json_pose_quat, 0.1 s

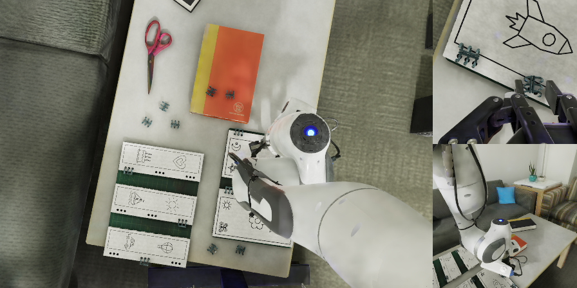R 553 -80 33, 0 0 -100, -30 95 0, 31. Camera 506 109 965, 5 -5 -100, 0 -100 5
{"arm": {"position": [0.553, -0.080, 0.033], "rotation": [0.002, 0.152, -0.988, 0.002], "gripper": 0.031}}

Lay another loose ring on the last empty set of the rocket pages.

{"arm": {"position": [0.555, -0.077, 0.073], "rotation": [0.001, 0.153, -0.988, 0.001], "gripper": 0.047}}
